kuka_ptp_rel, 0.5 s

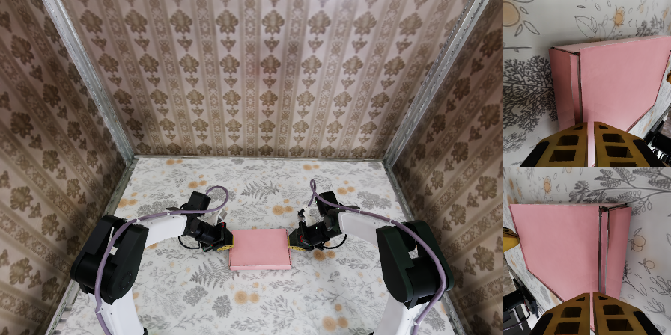R joints 14 107 61 -31 -42 17, 316 -111 46, -1 68 -73, 2 -73 -68, 0. L joints -19 106 58 -22 39 -29, 315 87 41, 3 -68 -73, 5 -73 68, 0. Camera -81 7 856, 67 2 -74, 3 -100 0

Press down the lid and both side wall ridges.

R: PTP_REL {A1 0.00, A2 0.12, A3 -0.16, A4 0.27, A5 -0.04, A6 -0.10}
L: PTP_REL {A1 0.01, A2 0.07, A3 0.04, A4 0.01, A5 -0.01, A6 0.01}
